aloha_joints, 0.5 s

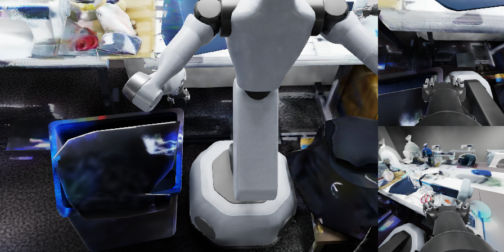R joints -132 50 109 123 51 -36 -55, 292 -434 245, 72 33 -61, 40 -91 -2, 90. L joints 129 -53 -40 -125 -46 34 -13, 125 312 -119, 34 -9 -94, -3 -100 9, 55. Camera -1196 311 1385, 62 -2 -79, -3 -100 0
[2.260, -0.921, -0.693, -2.177, -0.803, 0.589, -0.226, 0.61, -2.303, 0.869, 1.894, 2.145, 0.883, -0.631, -0.968, 1.00]

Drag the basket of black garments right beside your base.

[2.274, -0.896, -0.686, -2.179, -0.822, 0.585, -0.241, 0.63, -2.303, 0.869, 1.894, 2.145, 0.883, -0.631, -0.968, 1.00]
